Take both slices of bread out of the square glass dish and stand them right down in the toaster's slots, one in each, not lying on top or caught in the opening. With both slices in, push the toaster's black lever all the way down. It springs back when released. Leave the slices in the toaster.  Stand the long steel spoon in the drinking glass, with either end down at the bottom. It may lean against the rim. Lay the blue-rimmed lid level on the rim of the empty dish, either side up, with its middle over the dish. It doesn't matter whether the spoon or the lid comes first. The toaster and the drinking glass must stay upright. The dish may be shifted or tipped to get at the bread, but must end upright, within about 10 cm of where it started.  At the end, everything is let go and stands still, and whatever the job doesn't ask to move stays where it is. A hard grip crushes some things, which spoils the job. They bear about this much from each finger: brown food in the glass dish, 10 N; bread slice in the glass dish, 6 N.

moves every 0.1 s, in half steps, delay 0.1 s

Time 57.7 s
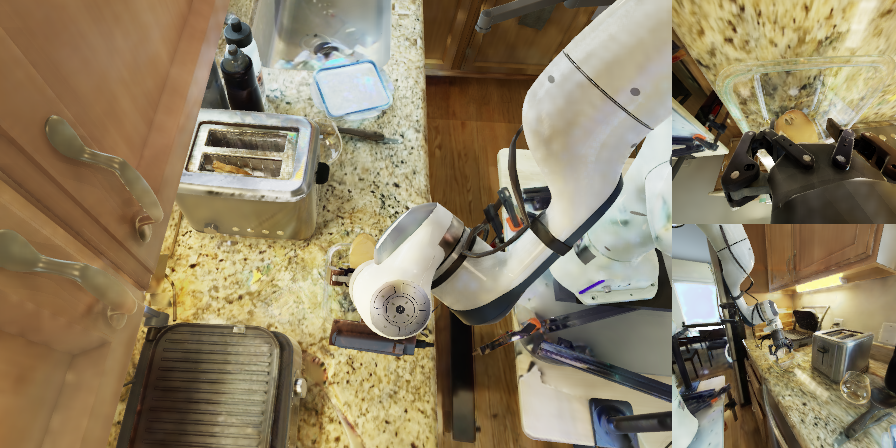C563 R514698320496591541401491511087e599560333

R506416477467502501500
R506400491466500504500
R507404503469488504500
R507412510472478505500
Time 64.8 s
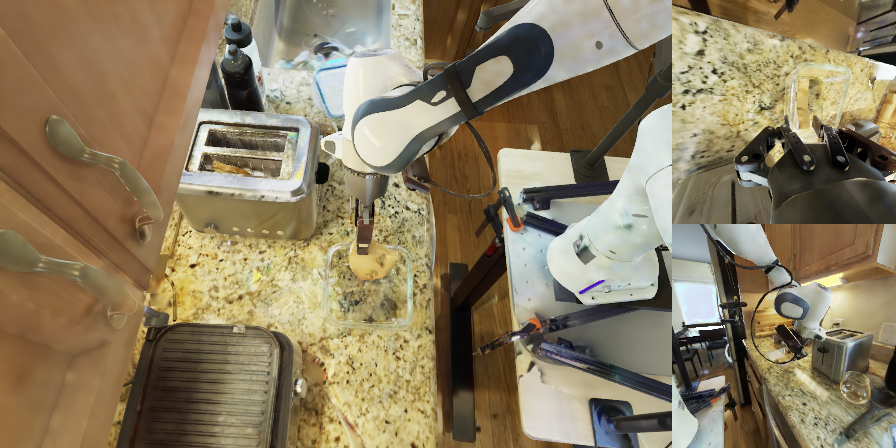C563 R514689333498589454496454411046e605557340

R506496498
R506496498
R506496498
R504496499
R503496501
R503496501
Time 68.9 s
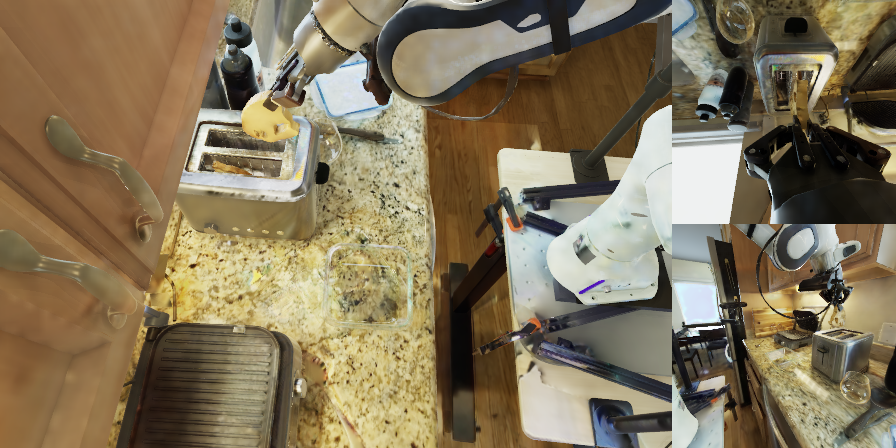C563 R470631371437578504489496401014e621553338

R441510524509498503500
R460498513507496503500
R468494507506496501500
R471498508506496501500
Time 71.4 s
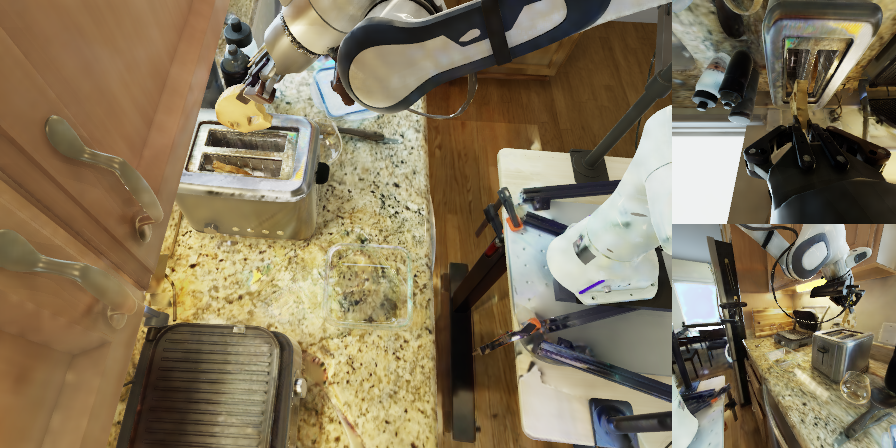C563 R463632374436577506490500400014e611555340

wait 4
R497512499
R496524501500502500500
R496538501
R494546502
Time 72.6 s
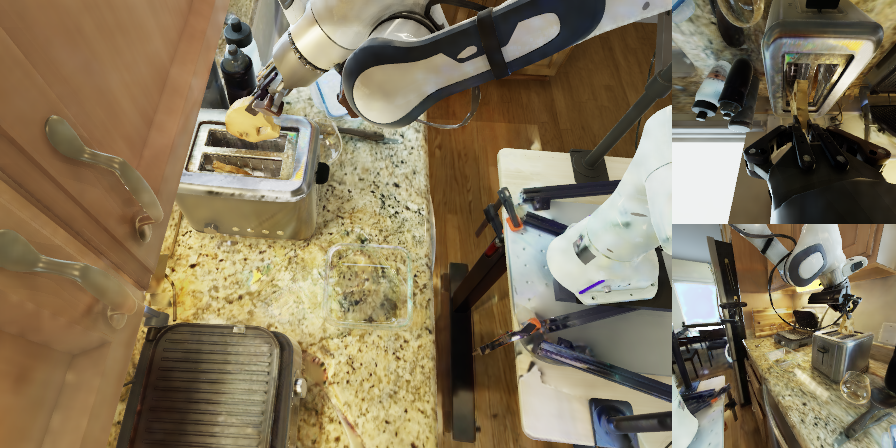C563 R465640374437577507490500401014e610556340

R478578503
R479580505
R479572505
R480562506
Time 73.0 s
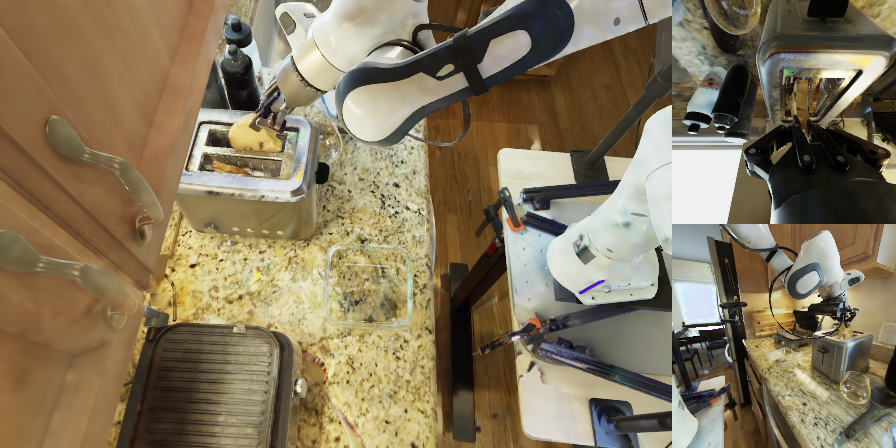C563 R465651373437577506490500400014e605557341

R481550508
R484542511
R484530511
R485522510
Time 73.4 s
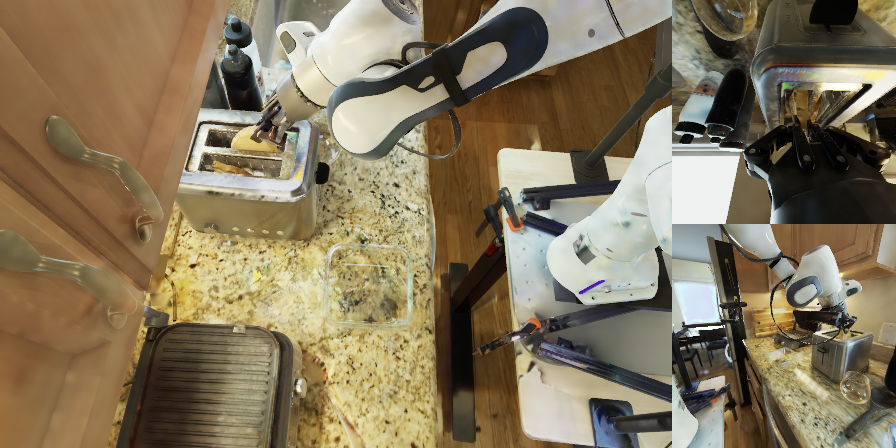C563 R465656373437577506491500400014e602558341

R485514510
R484512509
R485512510
R485512510
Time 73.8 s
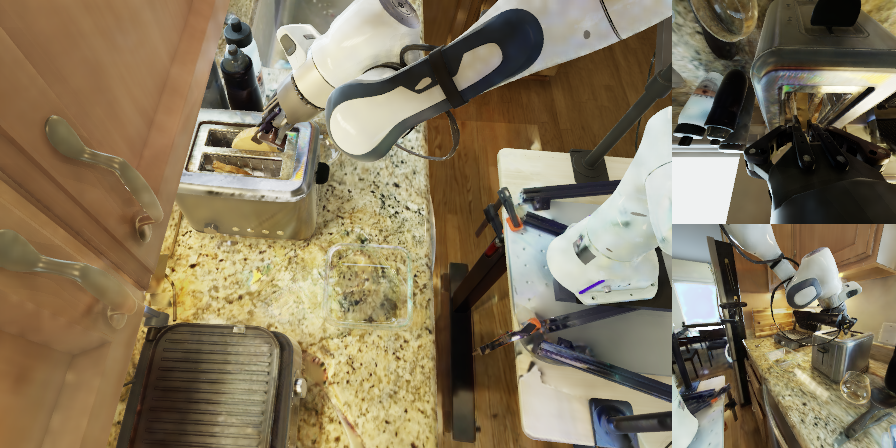C563 R464657373437577506490500400014e601559341

R486510507
R485508506
R486502505
R489498502
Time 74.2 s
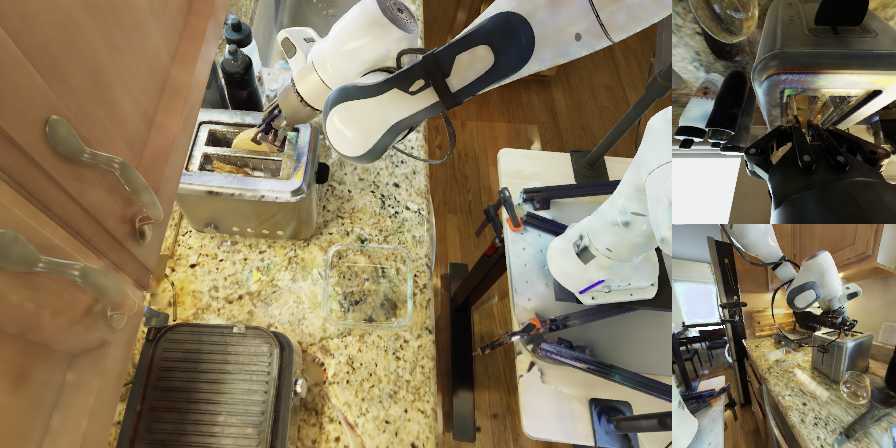C563 R464659374436577507489500401014e600559342

R494496502
R497496499
hold
hold
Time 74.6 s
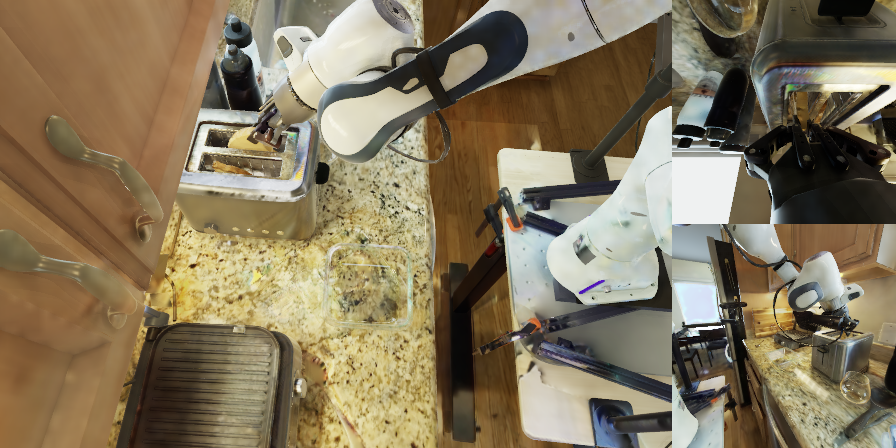C563 R462658374436576507489500401014e599560342

hold
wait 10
R503500498499500498510
R503500501499500498510
R503498501500500500509
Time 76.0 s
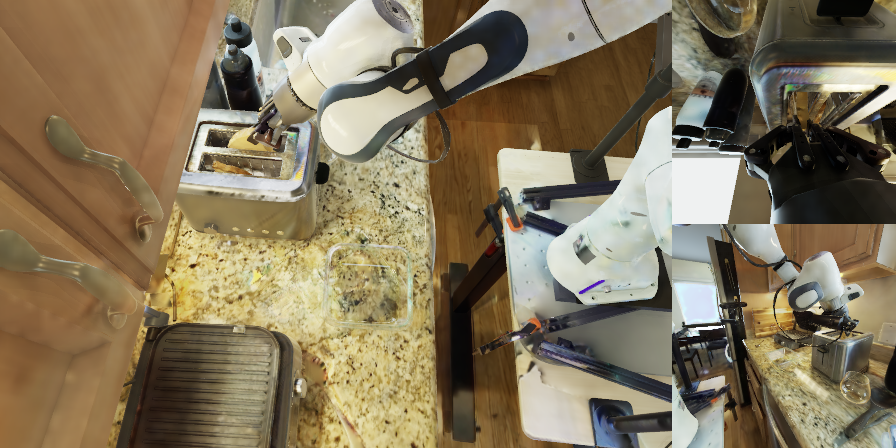C563 R462658374436577506490500401023e599560342

hold
R502498503
R502498503
R502498503
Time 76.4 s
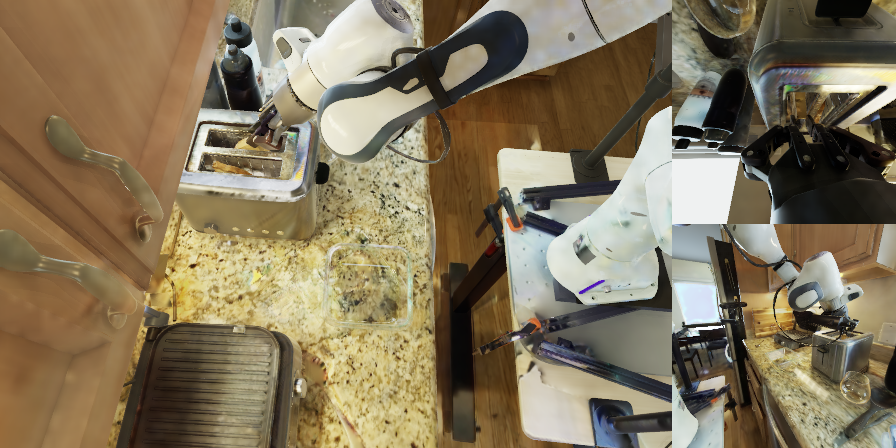C563 R462658374436577506490500401023e599560342

R502498503
R502498503
R501498502
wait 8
R513472498
R527444496
R564444483498500487494
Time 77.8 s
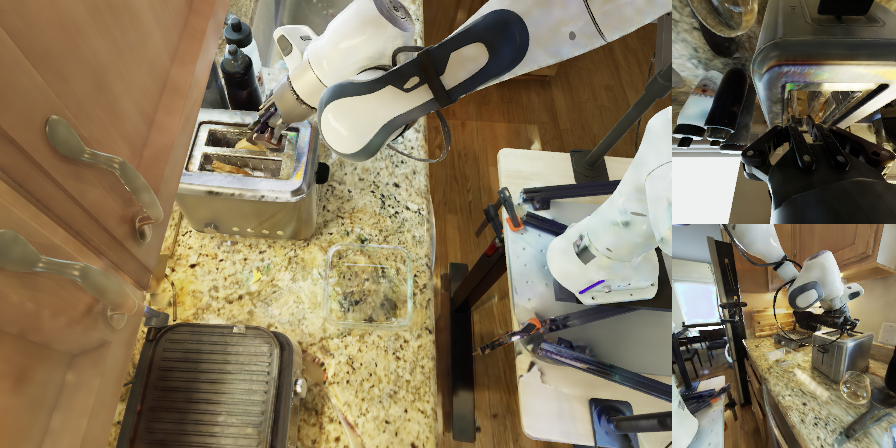C563 R463656375435576508489501401023e602559342

R600456465495500475494
R636480450494502463487
R656494444493502458492
R663504444494502456486
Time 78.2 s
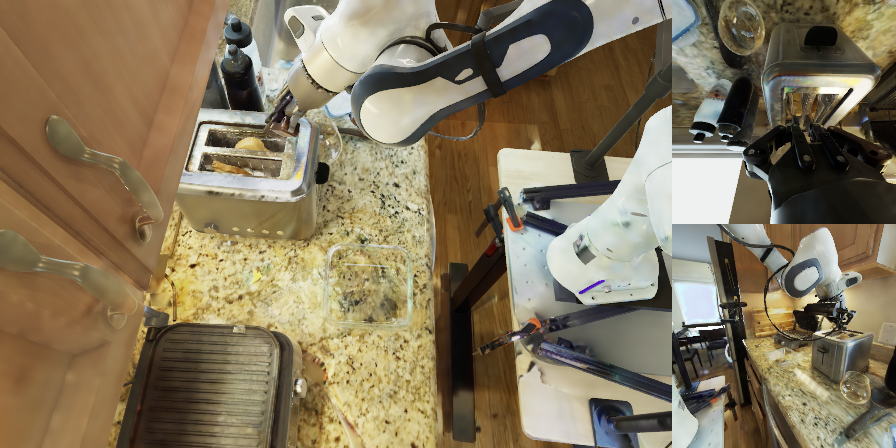C563 R477651371447585505490500400010e614555339

R662508447495502455492
R628522460497502463490
R596534473500502471500
R547558487500502483500
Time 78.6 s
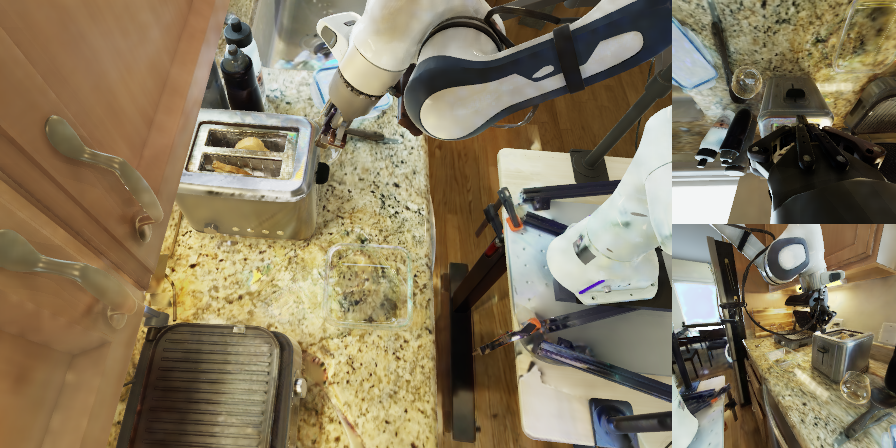C563 R498652364465594502491499400000e627553337

R513578494502504489500
R490580500503504493500
R472580502
R466572504
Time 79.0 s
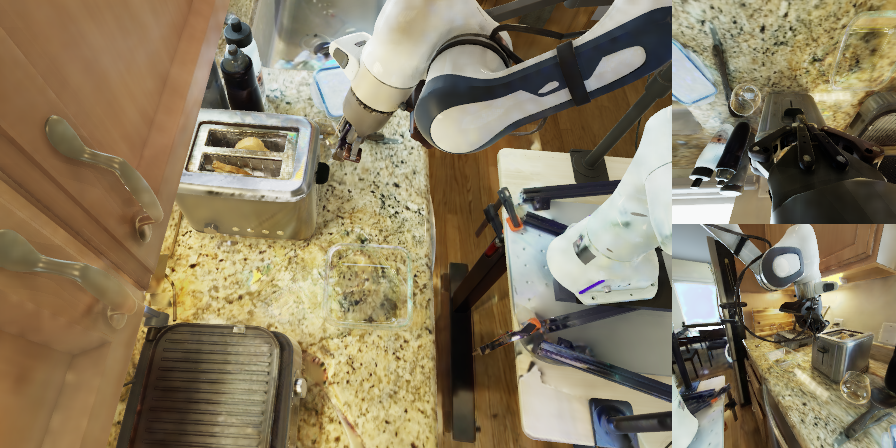C563 R501662363469595502490499400000e626553337

R463564503
R470544502
R473526499
R476512497
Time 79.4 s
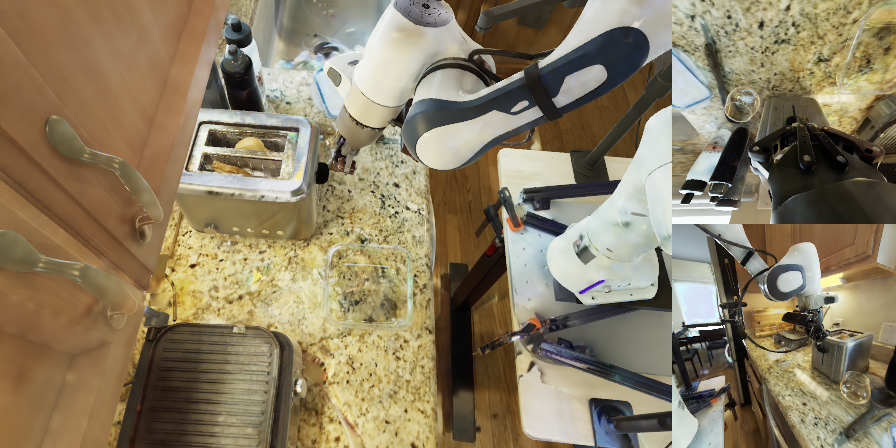C563 R500669364470595502490499401000e620553338

R476504497
R476502497
R476502497
R479504498
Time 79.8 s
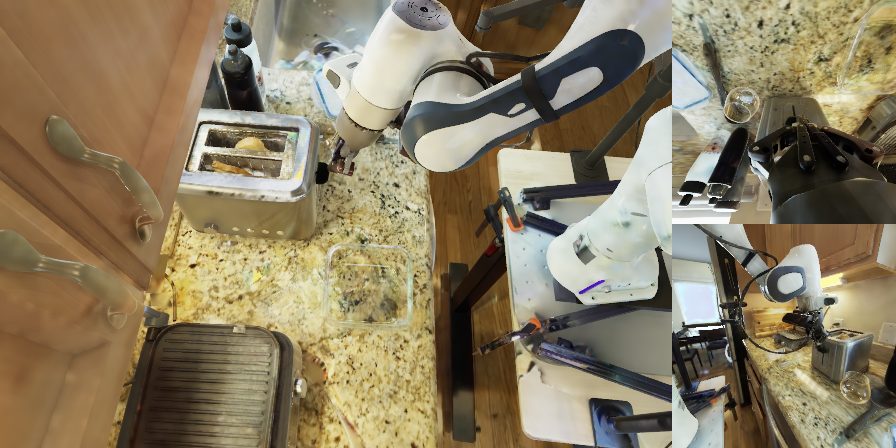C563 R499669363469595503489499401000e619554338

R483506500
R489508502
R494506502
R498502501
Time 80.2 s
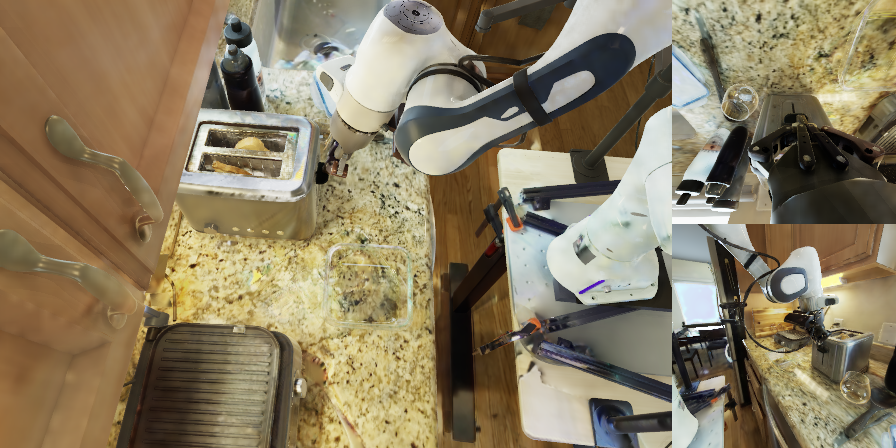C563 R497670363470595503489500401000e617554338

hold
R503496501
R504496502
R506496501
R506496501
R506496501
R506496501
R506496501
R506496501
R506496501
R506496501
R506496501
R504498499
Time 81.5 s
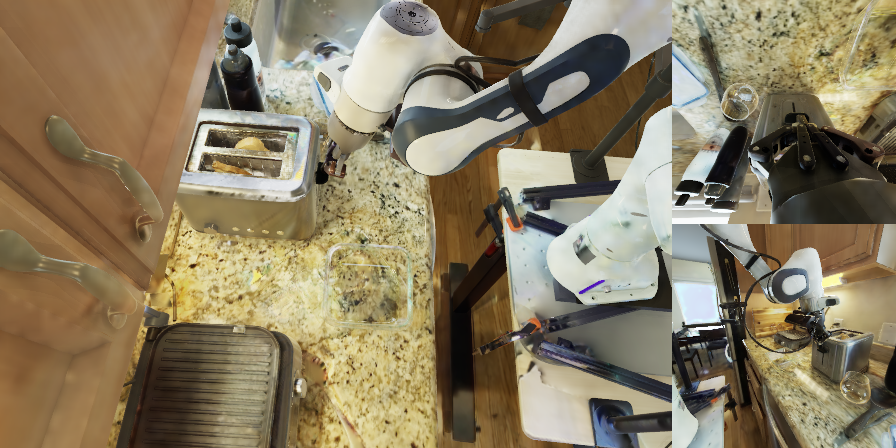C563 R496670363469595503489500401000e617554339

R504500499
R506502498
R506502498
R506502498
R504502499
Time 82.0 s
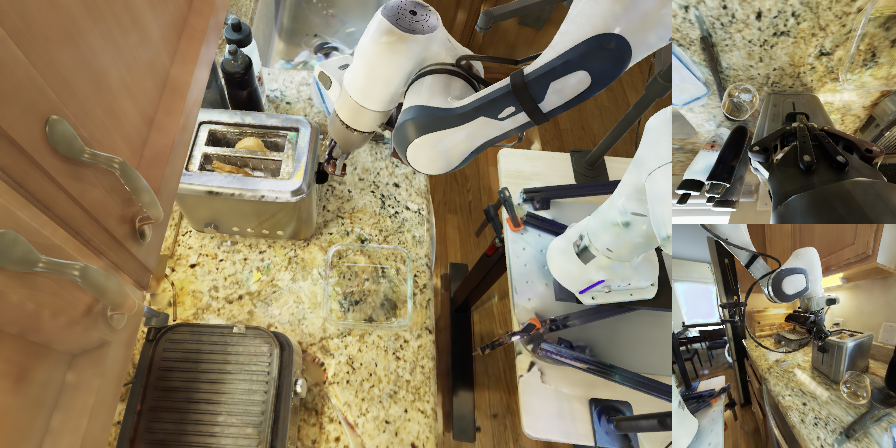C563 R496670363469595503489500401000e617554338

hold
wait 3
R500506500
R500512500
R500516500
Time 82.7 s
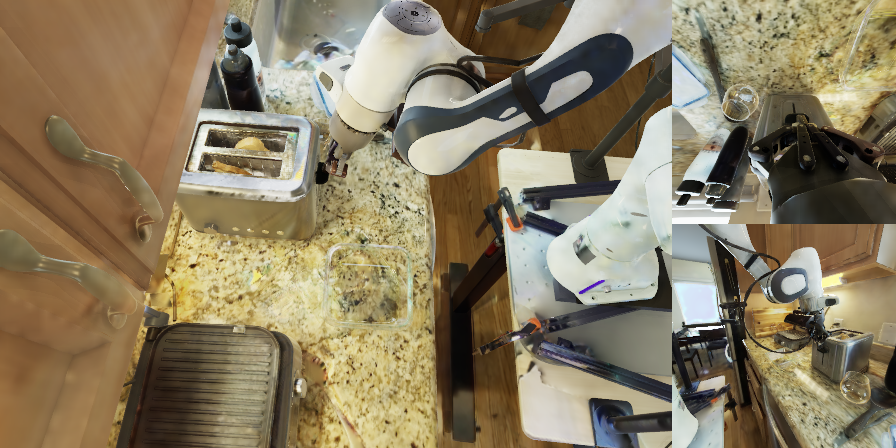C563 R497670363470595503489500401000e617554338

R497520499
R496524501
R491526501
R488530501
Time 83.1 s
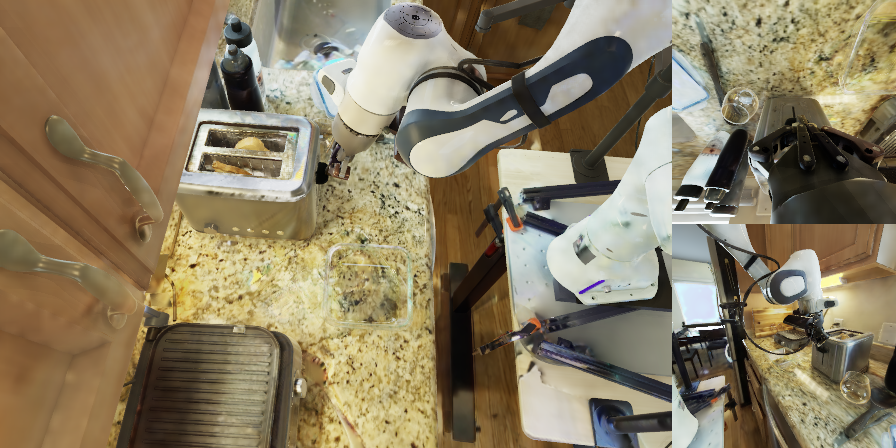C563 R499672363471596503489500401000e617554338

R487534502
R484538501
R481542501
R481548501
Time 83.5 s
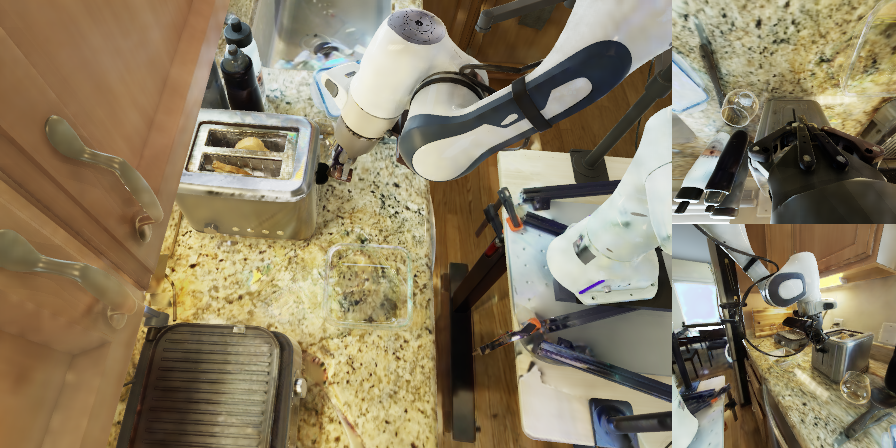C563 R499673363470595504489500401000e617554339

R481552501
R478554500
R478554500
R478554500
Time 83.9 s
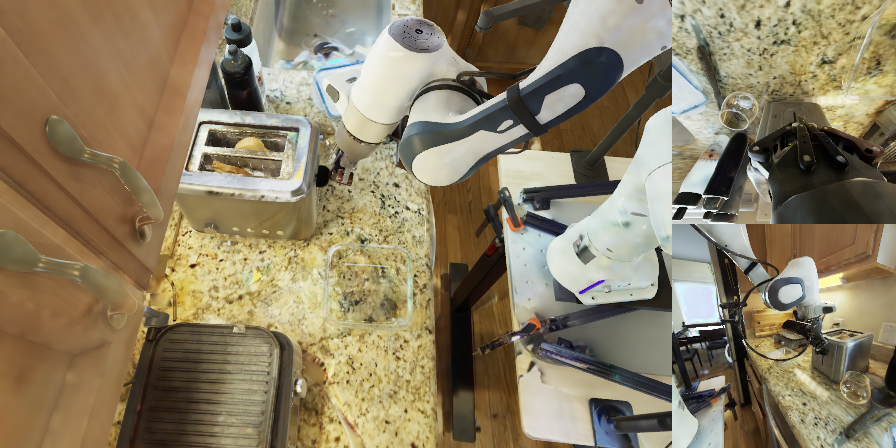C563 R500677363470595504488500401000e615554339

R478554500
R477554499
R477552499
R477550499
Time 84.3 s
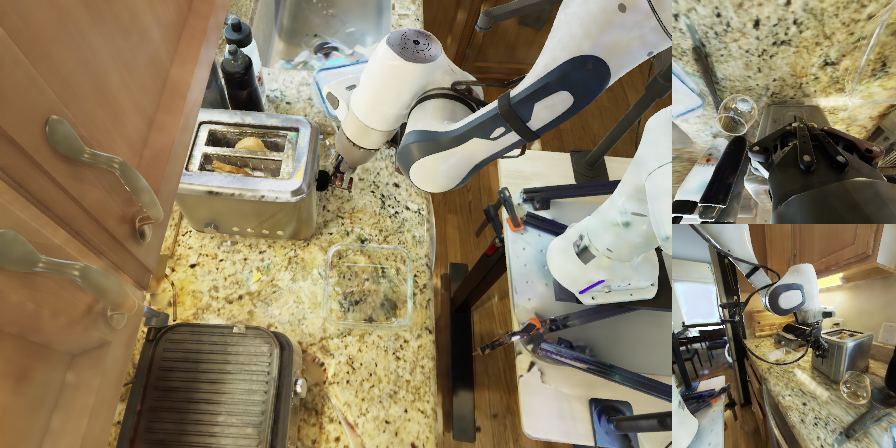C563 R500681363470595504488501401000e612555339

R477546499
R477544499
R477542499
R477542499
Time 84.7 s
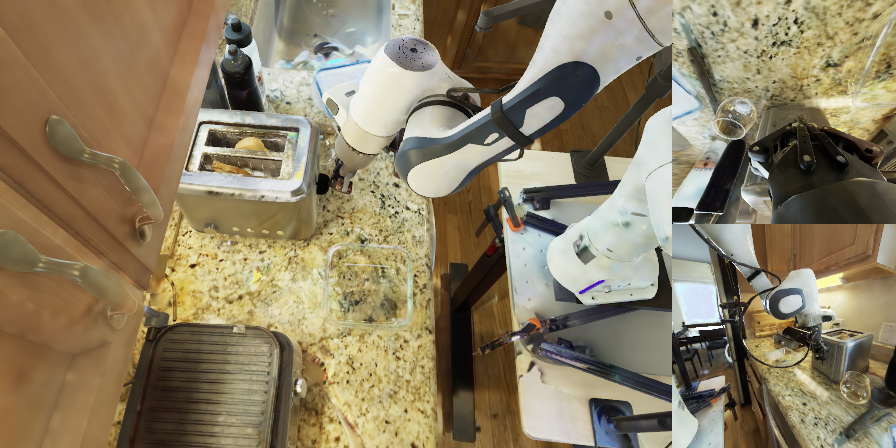C563 R500683363471595504488501401000e610556340

R477542499
R477542499
R477542499
R477542499
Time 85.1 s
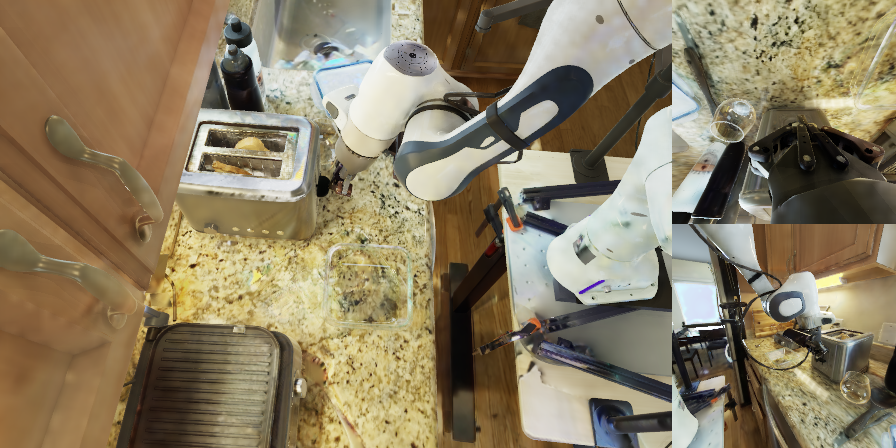C563 R500685363471596504489501401000e609556340

R477542499
R477538499
R477534499
R477530499
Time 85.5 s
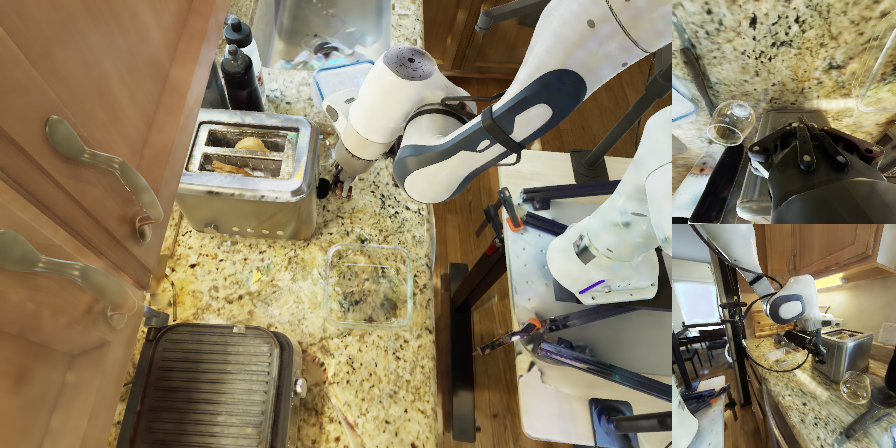C563 R500687363471596504489501401000e607557340

R477528499
R477524499
R477520499
R477516499
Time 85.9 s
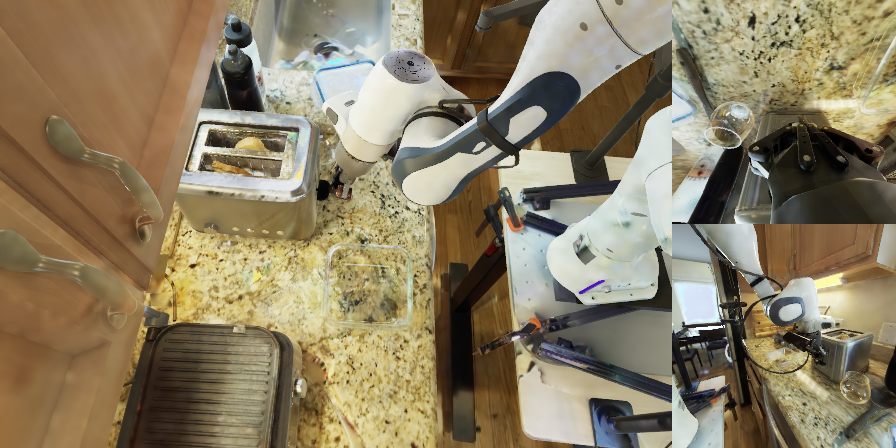C563 R500689364471596504489500401000e606557341

R477516499
R477516499
R476518500
R474520498
R473522499
R470524499
R468526500
R468526500
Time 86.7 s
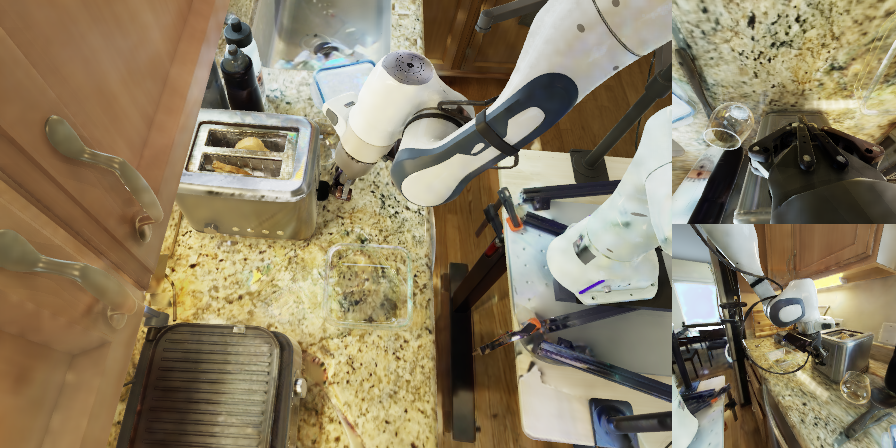C563 R500690364471596504489501401000e606557341

R468522500
R468522500
R468522500
R468522500
R468522500
R468522500
R468522500
R468522500
R477506499
R486490497
R495474496
R505456497
R518434495
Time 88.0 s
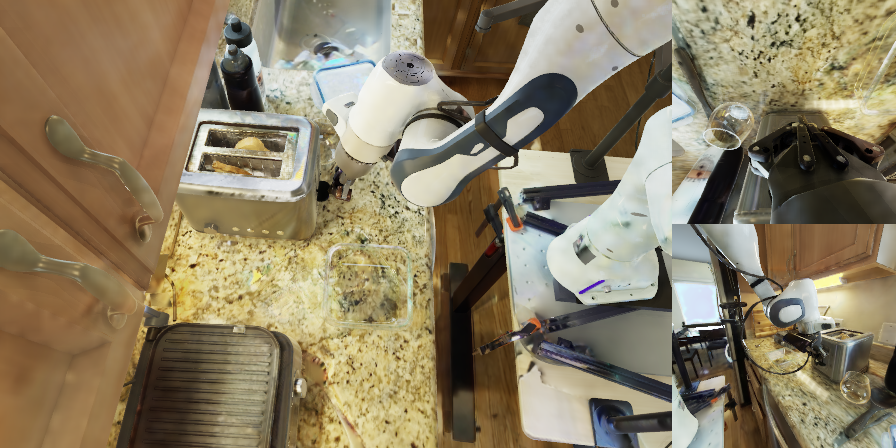C563 R499688364470595504489500401000e608557340

R530418494
R543422468496492498500
R554436444494488495500
R559458406487478492500
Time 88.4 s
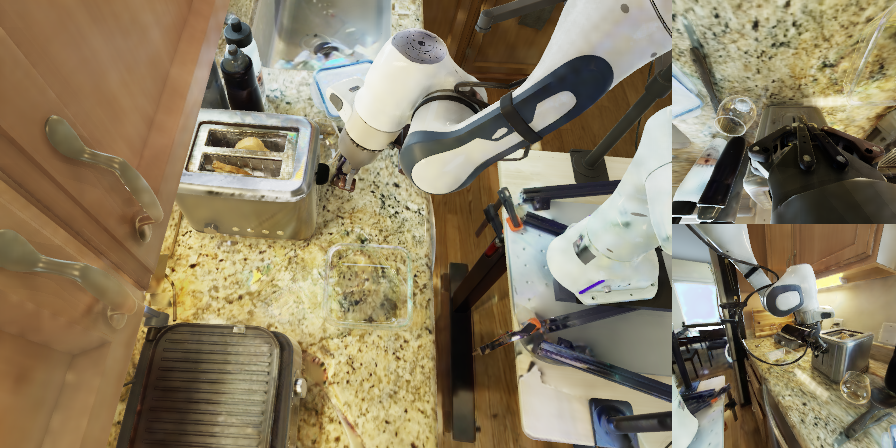C563 R502678361470595502491500400000e616554338

R557474375484474491500
R557482357480468489500
R554486353480468489500
R549486352480466489500
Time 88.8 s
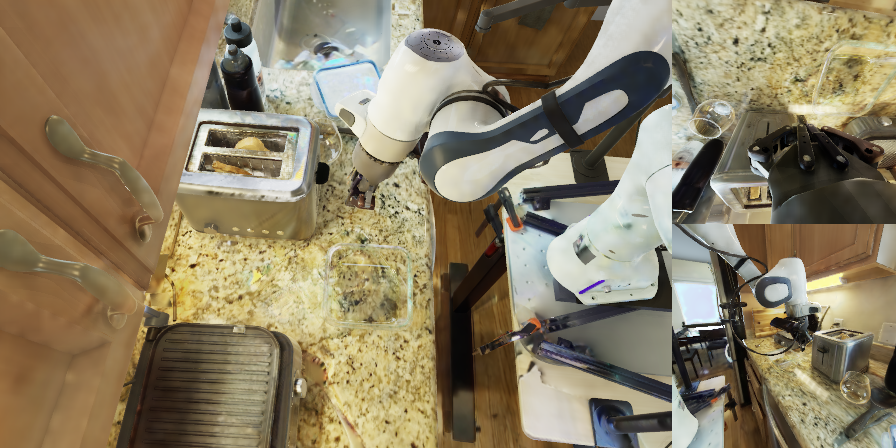C563 R510675343476597491505492400000e624553336

R544488353480464489500
R535492350479460488500
R525496347477458487500
R512498344474456484500
